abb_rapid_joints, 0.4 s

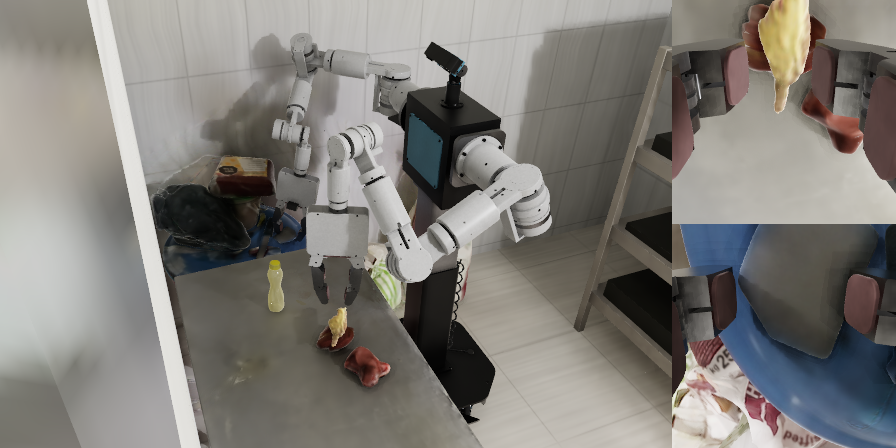R joints 2 51 -26 -99 77 65 11, 424 -414 -146, 15 -8 -98, 77 -62 17, 71. L joints -156 -83 127 -99 -61 140 47, 498 340 160, 3 2 -100, -91 42 -1, 53. Camera 909 1477 1232, -28 -78 -56, -94 34 0
T_ROB_R: MoveAbsJ [2.1,50.7,-26.3,-99.3,76.9,64.9,11.3], vmax, fine, tool0;
T_ROB_R: g_MoveTo 71.1;
T_ROB_L: MoveAbsJ [-155.9,-83.2,126.5,-99.3,-61.2,140.3,47.2], vmax, fine, tool0;
T_ROB_L: g_MoveTo 52.9;

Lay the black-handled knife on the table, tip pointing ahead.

T_ROB_R: MoveAbsJ [3.1,51.3,-27.6,-98.9,77.7,63.2,6.3], vmax, fine, tool0;
T_ROB_R: g_MoveTo 71.3;
T_ROB_L: g_MoveTo 52.6;
